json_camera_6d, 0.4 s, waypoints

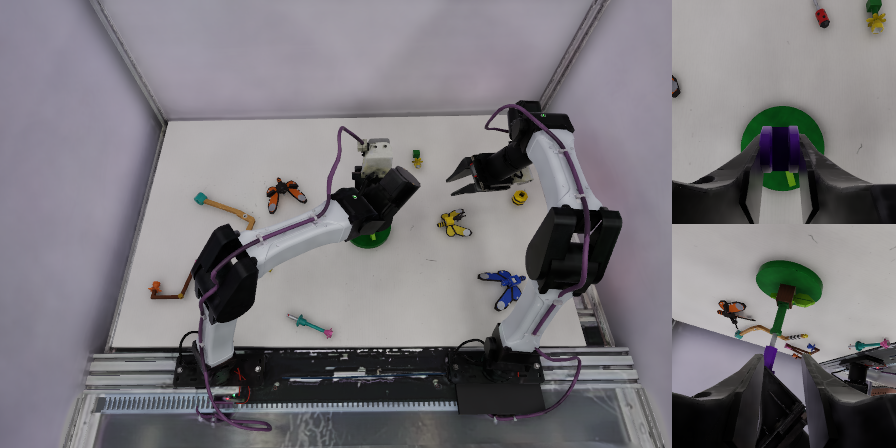R 275 -88 932, -39 31 87, 22 95 -24, 30. L 78 -77 935, 0 -51 86, 100 -3 -2, 23. Camera 968, -3 -48 -88
{"right": {"position": [0.275, -0.088, 0.932], "rotation": [0.892, -0.099, 0.440, 0.223, 0.945, -0.238], "gripper": 0.030}, "left": {"position": [0.078, -0.077, 0.935], "rotation": [-0.038, -0.861, -0.507, 0.999, -0.031, -0.021], "gripper": 0.023}}

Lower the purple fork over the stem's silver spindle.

{"right": {"position": [0.275, -0.088, 0.932], "rotation": [0.892, -0.102, 0.440, 0.224, 0.945, -0.237], "gripper": 0.030}, "left": {"position": [0.081, -0.070, 0.948], "rotation": [-0.037, -0.862, -0.505, 0.999, -0.034, -0.016], "gripper": 0.000}}
